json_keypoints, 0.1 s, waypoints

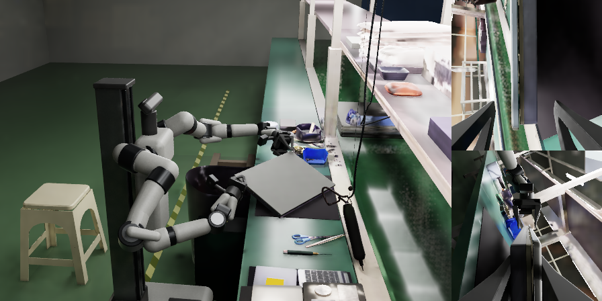R 388 -42 91, 22 96 15, 31 -21 93, 23. L 564 240 101, 42 -84 -34, -30 23 -93, 55. Base. Camera 545 -1741 832, -12 93 -34, 99 13 0
{"right": {"points": [362.3, -157.3, 72.9, 381.7, -37.0, 71.0, 395.0, -46.1, 110.6]}, "left": {"points": [512.7, 341.0, 141.6, 552.4, 248.9, 65.8, 574.9, 231.9, 135.3]}, "base": [0.0, 0.0, 0.000]}

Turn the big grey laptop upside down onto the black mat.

{"right": {"points": [362.5, -157.3, 72.8, 385.3, -39.4, 81.5, 391.5, -43.7, 100.1]}, "left": {"points": [517.2, 332.8, 138.7, 557.1, 241.8, 61.5, 580.1, 224.1, 131.6]}, "base": [0.0, 0.0, 0.001]}
